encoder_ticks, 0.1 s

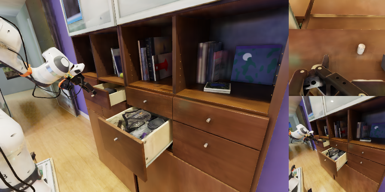R joints 17 -19 24 -147 -26 154 56, 415 320 -52, 53 5 -85, -12 99 -2, 88. Camera 166 -613 238, 55 76 -35, 79 -61 -8
2242,1829,2326,374,1750,3796,2689,88

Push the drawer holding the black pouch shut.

2200,1933,2335,466,1701,3812,2684,88
